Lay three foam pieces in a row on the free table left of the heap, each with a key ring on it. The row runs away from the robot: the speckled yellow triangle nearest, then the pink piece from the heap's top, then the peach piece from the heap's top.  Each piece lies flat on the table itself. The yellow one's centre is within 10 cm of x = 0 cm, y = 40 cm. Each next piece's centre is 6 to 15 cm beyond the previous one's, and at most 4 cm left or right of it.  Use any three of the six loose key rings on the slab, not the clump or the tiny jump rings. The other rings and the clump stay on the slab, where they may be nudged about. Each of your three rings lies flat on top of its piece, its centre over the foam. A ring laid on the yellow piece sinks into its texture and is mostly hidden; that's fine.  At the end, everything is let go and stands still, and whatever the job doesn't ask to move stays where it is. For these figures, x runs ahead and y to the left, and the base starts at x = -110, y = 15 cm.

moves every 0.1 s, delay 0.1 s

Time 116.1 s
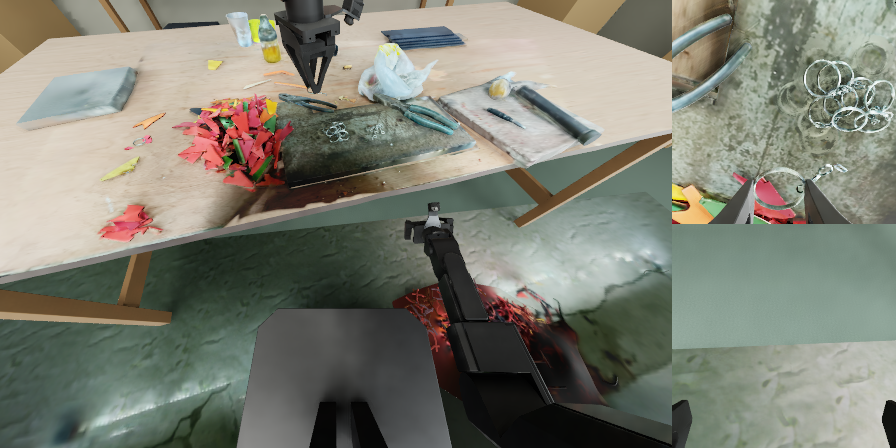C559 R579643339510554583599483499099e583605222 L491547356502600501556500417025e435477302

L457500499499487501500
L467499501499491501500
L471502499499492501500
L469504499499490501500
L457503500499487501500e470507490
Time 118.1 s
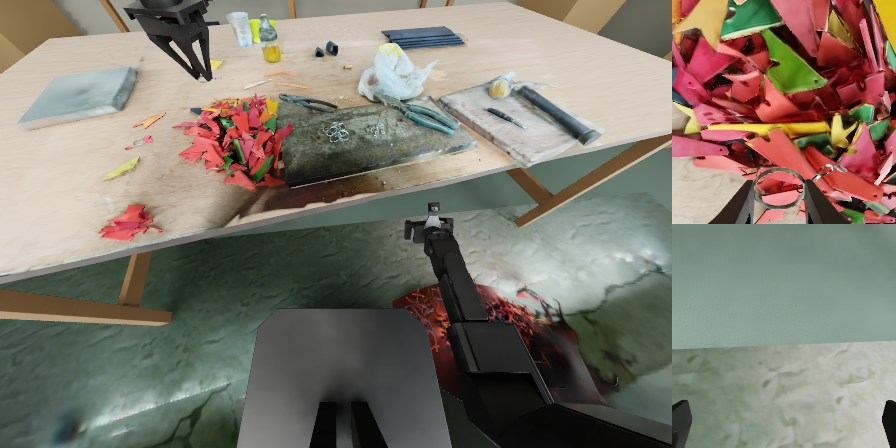C559 R580643338510554583599483499099e583605222 L436544362501600502596499472025e406480289

L454507502498485501500
L463507501499489500500
L465510499499489500500e488511495
L463511499498488501500
L455512501498485500500
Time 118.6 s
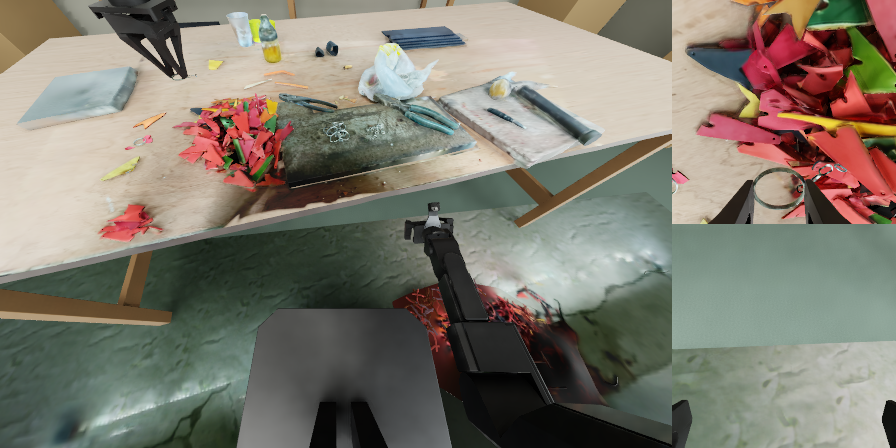C559 R580643338510554583599483499099e583605222 L420545363500600501600500491025e403482287

L453514502499487500500
L454518501499490500500
L456523499498491500500
L456527499498494501500
L458529499498497501500
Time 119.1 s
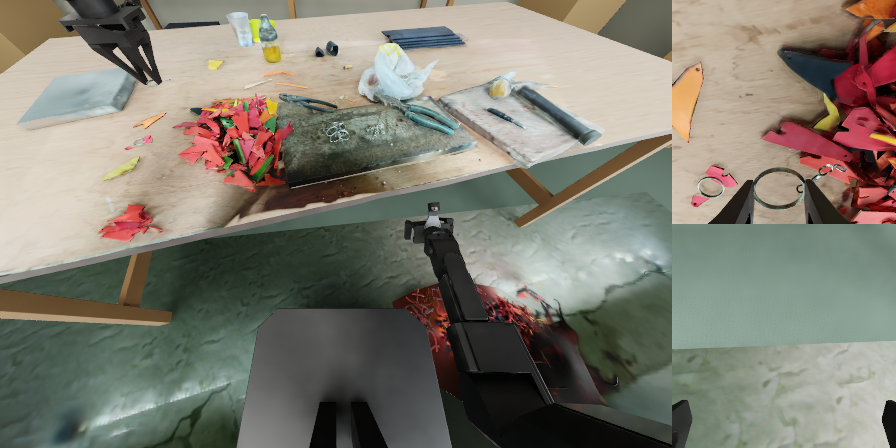C559 R580643338510554583599483499099e583605222 L403549366502600502600498504025e400487287

L460530498498497501500
L468524496498496501500e493520501
L473522495498496501500e493518501
L482521497
L483520497
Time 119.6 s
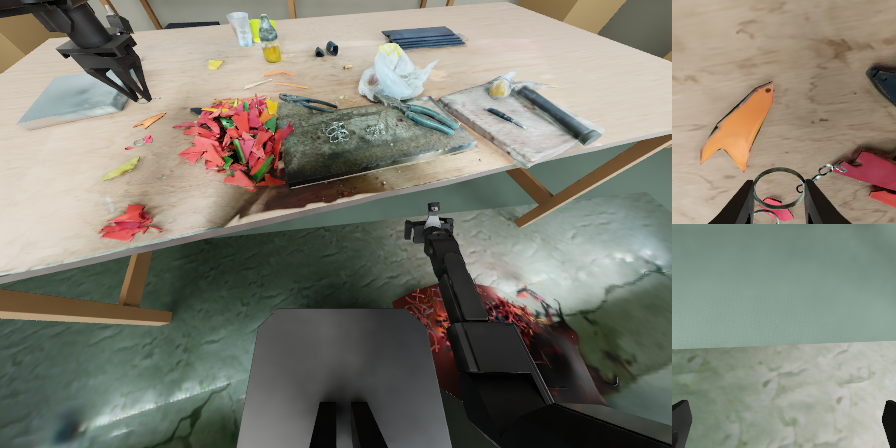C559 R580643338510554583599483499099e583605222 L392557366500600501600500506025e398493288

L486518497
L489515498
L491514498
L492513498
L494513498
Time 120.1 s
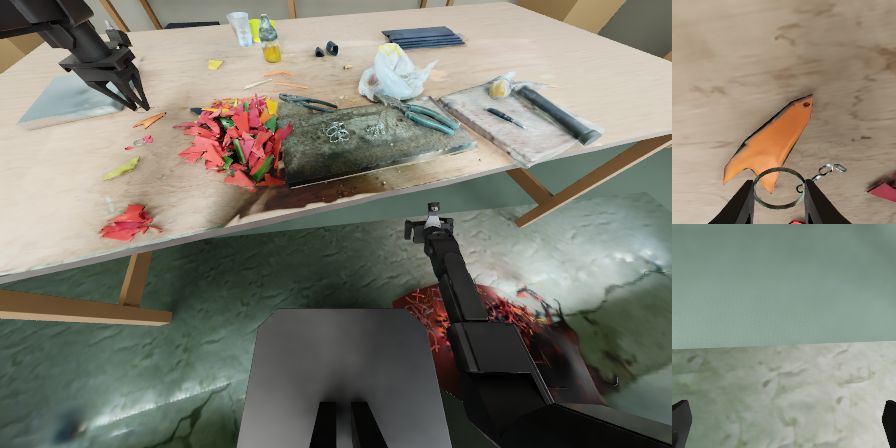C559 R580643338510554583599483499099e583605222 L387562366500600501600500507025e398497289

L494513498
L495513498
L498511498
L500508499
L501507499
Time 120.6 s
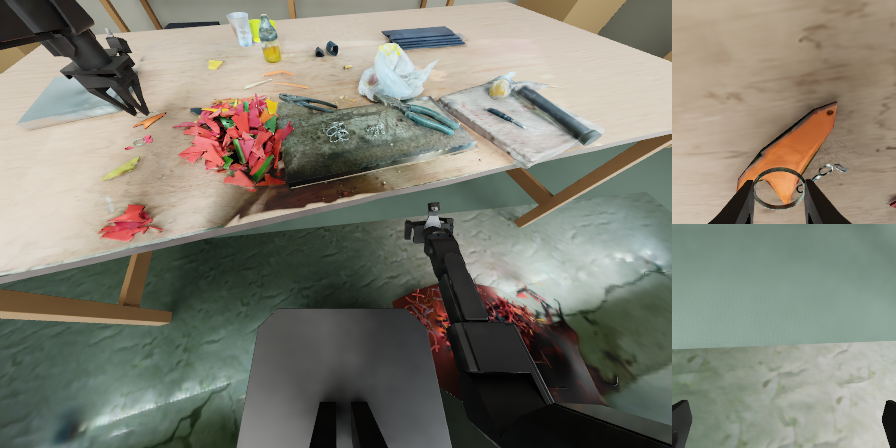C559 R580643338510554583599483499099e583605222 L385564366500600501600500507025e398498290

L501507499
L502507499
L502507499
L501505499
L501503500
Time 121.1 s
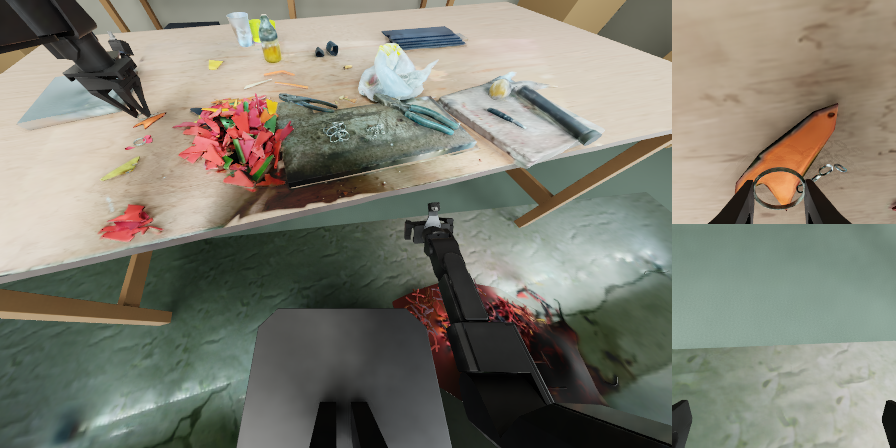C559 R580643338510554583599483499099e583605222 L385566366500600500600500507025e399499290

L500501500
hold
L499504500
L498507500
L498507500
L499505500
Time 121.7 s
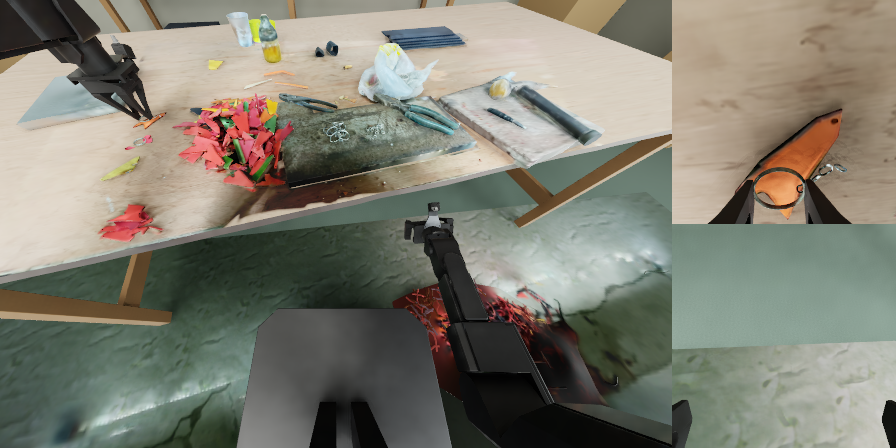C559 R580643338510554583599483499099e583605222 L384568366500600500600500507025e399500291

L500501500500500500526
L500500500500500500526
L501500500500501500517
hold
hold
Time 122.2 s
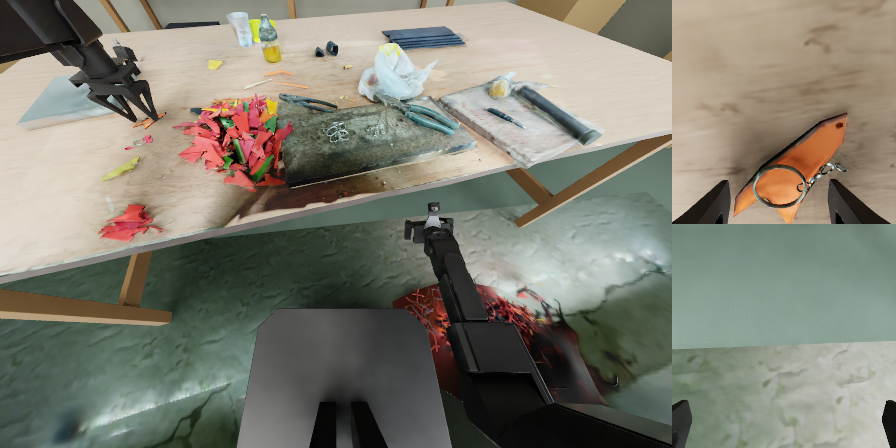C559 R580643338510554583599483499099e583605222 L384568366500600500600500507049e399499290

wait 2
L500494500
L500488500
L501468494
L502447490
L501435486
L497440482
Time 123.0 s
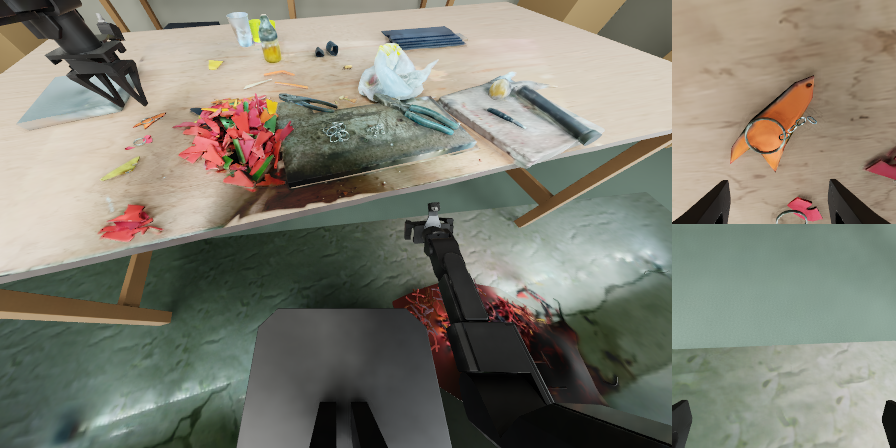C559 R580643338510554583599483499099e583605222 L387551364501600500600499506049e397493287

L497467487
L497489493
L497504494
L496505494
L495504495
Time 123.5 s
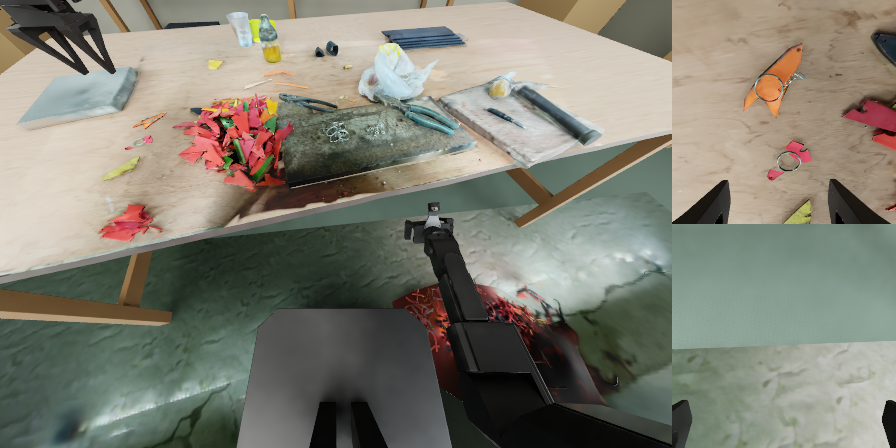C559 R580643338510554583599483499099e583605222 L387541362501600502600499506049e395486282

L495504495
L496503496
L497502497
hold
hold
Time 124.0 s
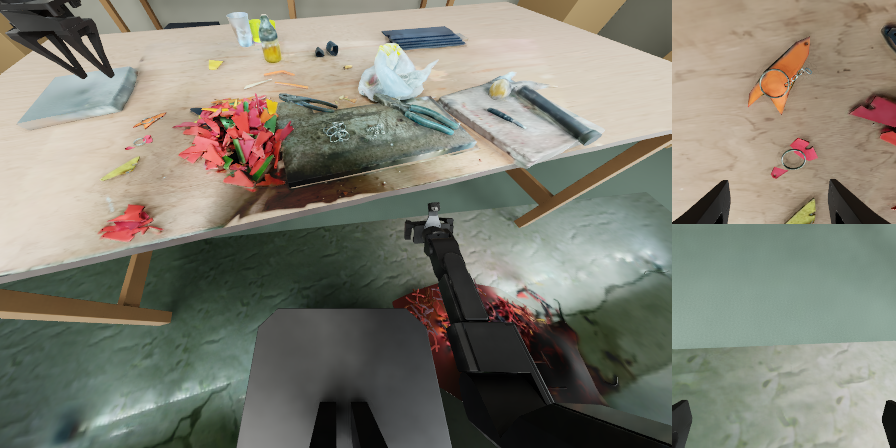C559 R580643338510554583599483499099e583605222 L386543360500600501600500506049e395486281

hold
hold
hold
hold
hold
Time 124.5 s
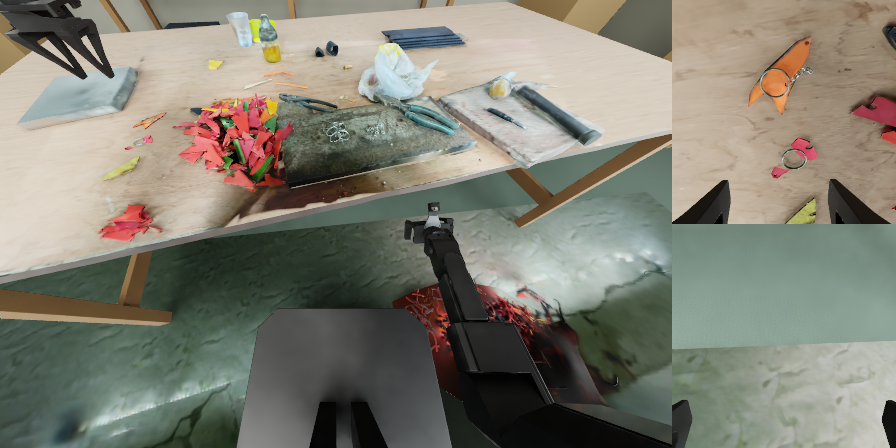C559 R580643338510554583599483499099e583605222 L386543360500600500600500507049e395486281

hold
hold
hold
hold
hold
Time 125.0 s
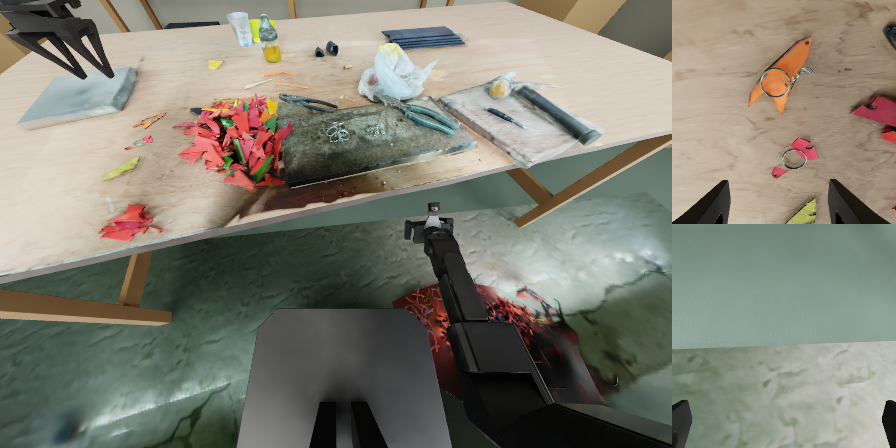C559 R580643338510554583599483499099e583605222 L386543360500600500600500507049e395486281

hold
hold
hold
hold
hold
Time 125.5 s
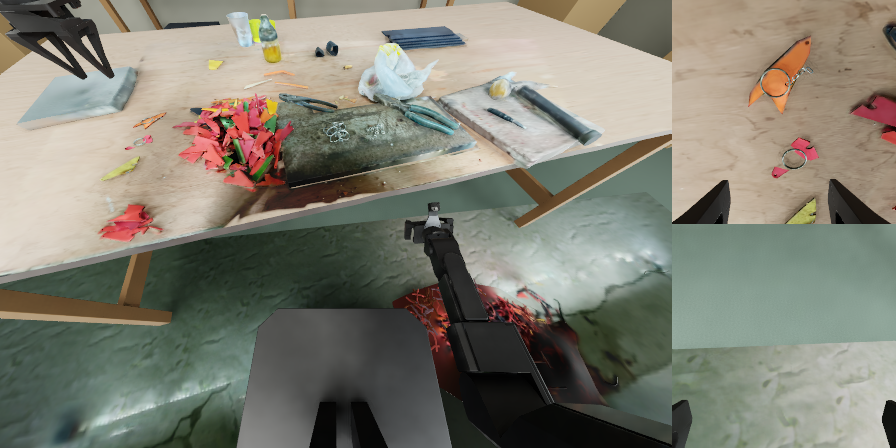C559 R580643338510554583599483499099e583605222 L386543360500600500600500507049e395486281

done
